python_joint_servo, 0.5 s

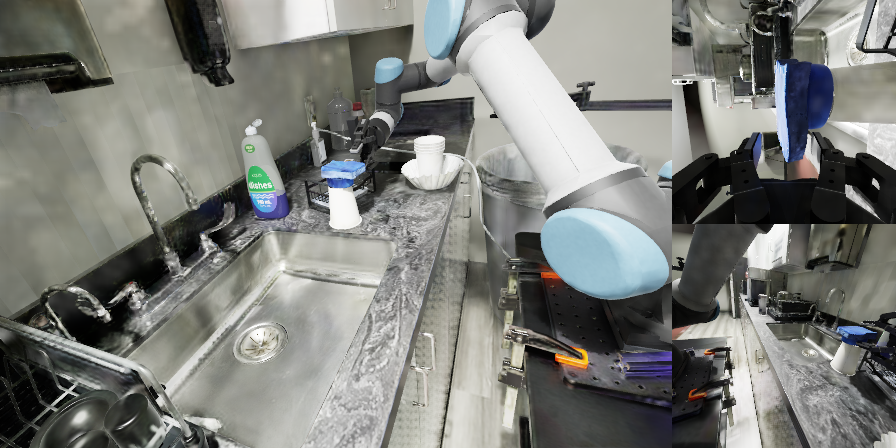R joints -233 -40 59 -34 -49 -80, 564 -253 162, 8 98 -20, -2 -20 -98, 46. Camera 275 530 421, 39 -80 -46, -92 -36 -15
arm.servo_j([-4.063, -0.706, 1.026, -0.590, -0.855, -1.389])
arm.gripper.move(0.046)

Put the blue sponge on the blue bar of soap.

arm.servo_j([-4.085, -0.676, 0.948, -0.540, -0.875, -1.396])
